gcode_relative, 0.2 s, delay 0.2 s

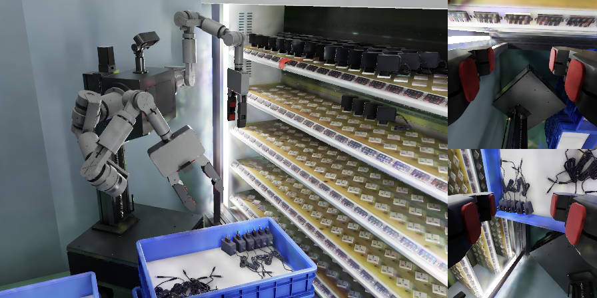R 436 -312 370, 31 35 -88, -69 -55 -47, 106. L 308 447 445, -3 2 -100, 66 -75 -3, 106. Camera 986 -1615 1076, -32 88 -34, 94 34 0

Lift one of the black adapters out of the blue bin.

T1 G91 G1 X6.6 Y34.6 Z-36.5 A-4.0 B3.6 C1.5 S106.0
